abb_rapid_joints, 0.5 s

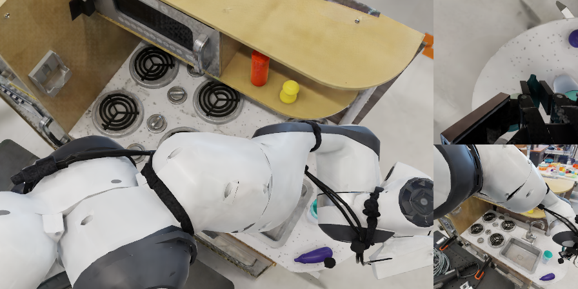R joints -17 65 -24 -76 41 140 -108, 613 -432 132, 13 -3 -99, -75 65 -12, 18. Camera 287 -270 1078, 29 19 -94, 56 -83 0
MoveAbsJ [-17.5,65.4,-24.3,-75.9,40.9,140.3,-107.6], vmax, fine, tool0;
g_MoveTo 18.2;

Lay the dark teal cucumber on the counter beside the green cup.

MoveAbsJ [-21.6,79.6,-22.4,-60.5,41.0,141.0,-107.6], vmax, fine, tool0;
g_MoveTo 0.3;
